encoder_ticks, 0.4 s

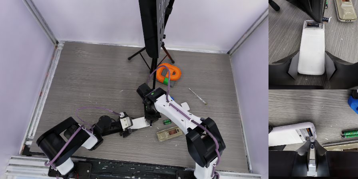R joints 39 117 86 -60 0 33, 261 -71 35, -1 0 -100, 11 -99 0, 10. L joints -39 108 19 70 29 10, 238 14 18, 34 -89 -29, -93 -36 1, 55. Camera 61 6 892, 40 2 -92, 7 -100 1
2486,3375,3026,1369,2051,2419,10,1608,3276,2265,2840,2373,2158,55

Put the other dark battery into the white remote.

2504,3414,3099,1334,2051,2343,5,1611,3279,2262,2824,2356,2168,16
